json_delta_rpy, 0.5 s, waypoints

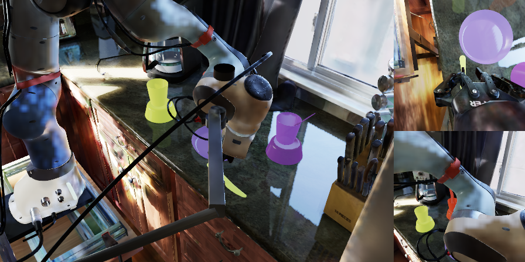R 400 -305 45, 7 35 -93, 99 -15 2, 39. Camera -147 -859 746, 50 62 -60, 78 -62 0

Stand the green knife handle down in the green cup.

{"arm": {"position": {"x": -16.7, "y": -15.0, "z": -15.7}, "rotation": {"roll": -1.0, "pitch": 1.6, "yaw": 4.2}}}
